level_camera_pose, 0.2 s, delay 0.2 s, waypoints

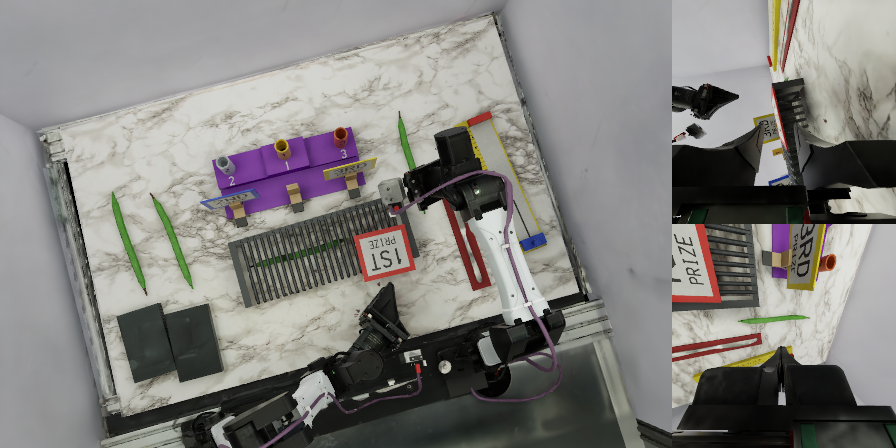R 178 1143 234, -44 87 23, -30 -38 87, 0. L 114 1258 -11, 61 26 75, -17 97 -20, 45. Camera 1342, 0 99 11, 100 0 0
R544786309456587523470462587000 L529815247561526575483597480045

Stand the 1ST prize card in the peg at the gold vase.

R545786309456587523469461587001 L528815253561526574483596480047
